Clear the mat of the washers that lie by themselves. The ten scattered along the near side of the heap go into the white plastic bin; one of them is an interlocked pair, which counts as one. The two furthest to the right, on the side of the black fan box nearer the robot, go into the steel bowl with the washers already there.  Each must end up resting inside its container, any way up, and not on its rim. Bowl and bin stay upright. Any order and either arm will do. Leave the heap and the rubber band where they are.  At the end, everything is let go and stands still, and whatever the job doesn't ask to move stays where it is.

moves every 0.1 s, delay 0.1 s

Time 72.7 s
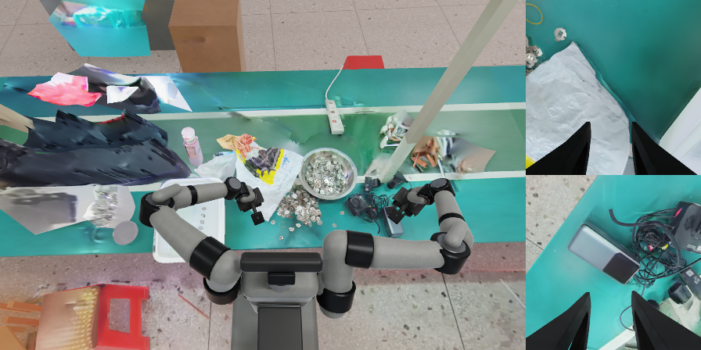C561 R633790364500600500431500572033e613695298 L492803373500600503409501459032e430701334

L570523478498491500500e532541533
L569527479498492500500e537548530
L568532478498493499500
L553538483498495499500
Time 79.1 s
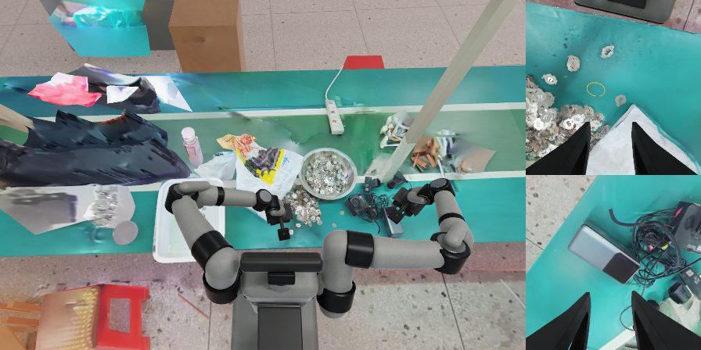C561 R633790364500600500431500572033e613695298 L516810361499600499400499497033e444709345

L523518500500541500500
L522521501500540500500
L521524497500541500500
L518526495499537500500
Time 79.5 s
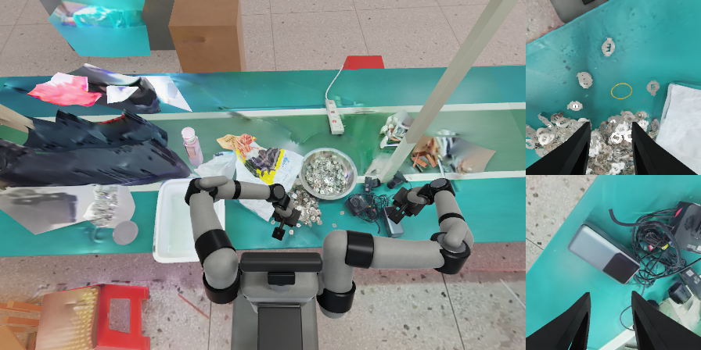C561 R633790364500600500431500572033e613695298 L524817363498600502415497553033e456714350

L515526495499532500500
L508527495499521500500
L504528494498513501500
L500522495498507501500
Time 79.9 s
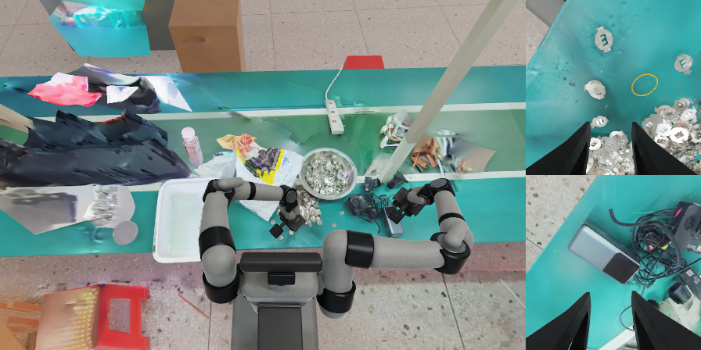C561 R633790364500600500431500572033e613695298 L528827363499600503437497577033e466720351

L500514495499503500500
L499507495
L499505496
L499503497
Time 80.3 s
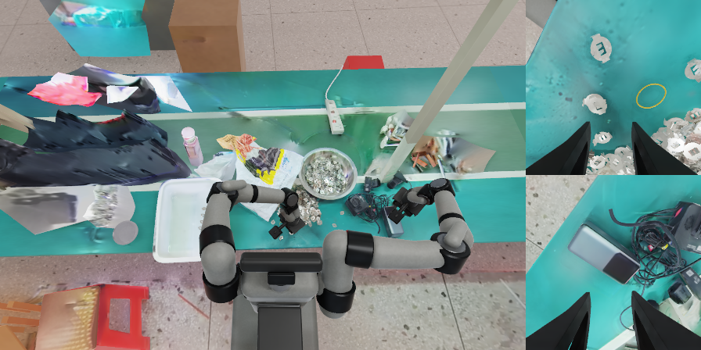C561 R633790364500600500431500572033e613695298 L528830362499600502439497579033e468723351

L499503498
L499503498
L499503498
L499502498
hold
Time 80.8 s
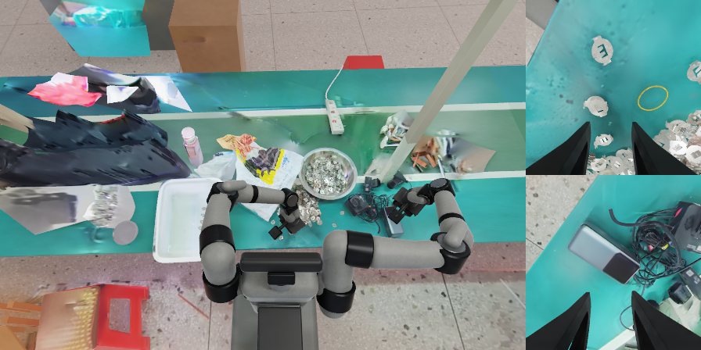C561 R633790364500600500431500572033e613695298 L528831362499600502439498579033e468723351

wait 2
L500494497500501500500
L501487494499502500500
L502494491499503500500
L501503494500503500500
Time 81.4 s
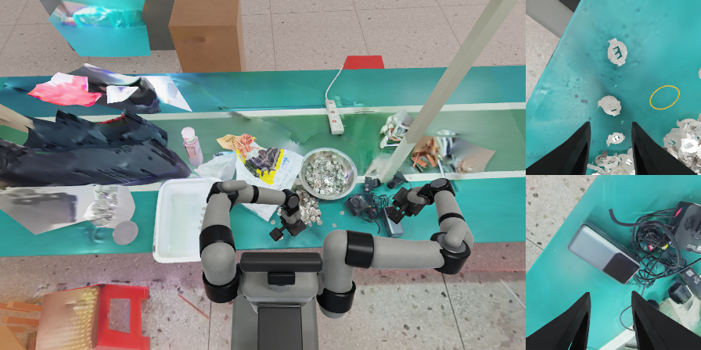C561 R633790364500600500431500572033e613695298 L529829359500600500441500581033e468723351

L500508495
L500507498
L501504499
hold
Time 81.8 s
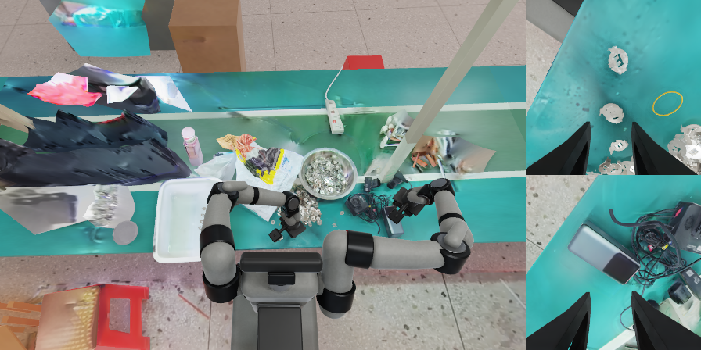C561 R633790364500600500431500572033e613695298 L528831358499600500442499582033e468724351

hold
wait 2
L501507502
L501514502500499500500
L501515500
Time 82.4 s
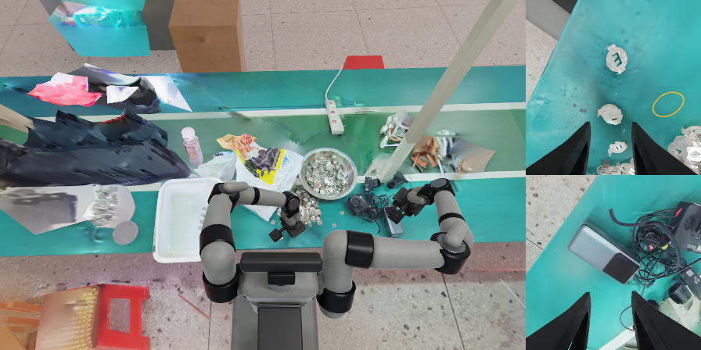C561 R633790364500600500431500572033e613695298 L528834359499600501442498581033e469725351

L501512498
L502506499
L501503499
hold
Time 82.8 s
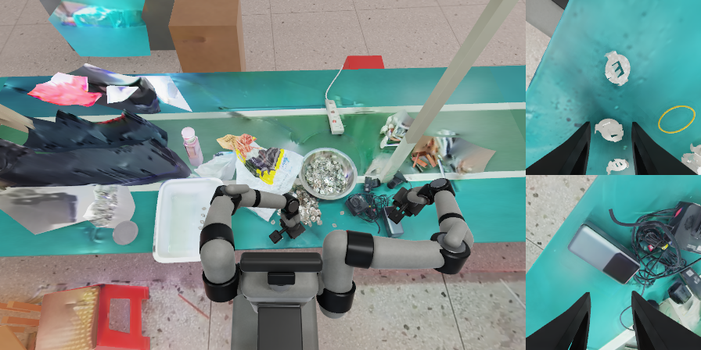C561 R633790364500600500431500572033e613695298 L529837358499600500442499581033e470728351

hold
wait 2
L500501500500500500467
L500501500500500500467
L500500500500500500481
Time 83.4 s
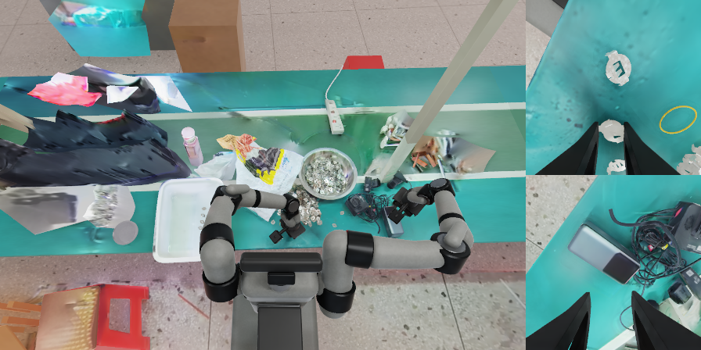C561 R633790364500600500431500572033e613695298 L529837358499600500442499581020e470728351

L500500500500500500481
L500500500500500500481
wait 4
L500489500
L500479500
L489465501500499500490
L475457507
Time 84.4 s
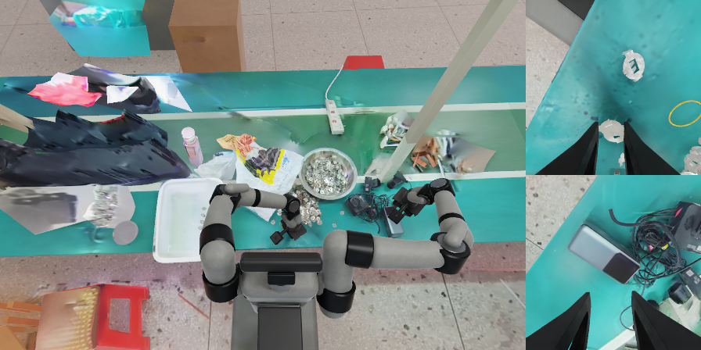C561 R633790364500600500431500572033e613695298 L529831356501600498442502582020e466722350

L453457510502496502490
L439459511502495501490
L430465510501495501490
L426470508501495501490
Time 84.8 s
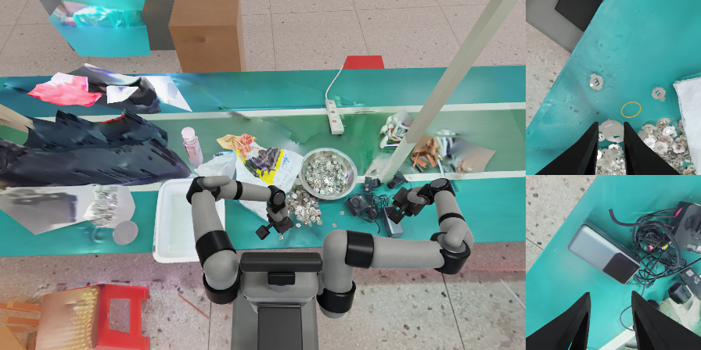C561 R633790364500600500431500572033e613695298 L509815358501600499439502579020e451707346

L426475507502495501490
L426478506501494501490
L424483506501494501490
L425486505501494501490
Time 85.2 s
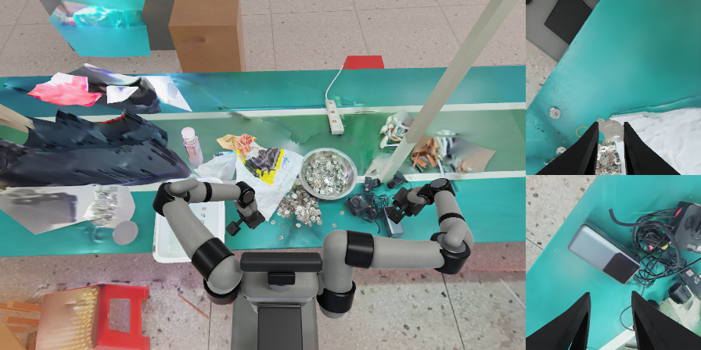C561 R633790364500600500431500572033e613695298 L480807360501600500434501575020e434695334

L425493503500494501490
L426497504501494501490
L426507506501494501490
L427513506501494500490
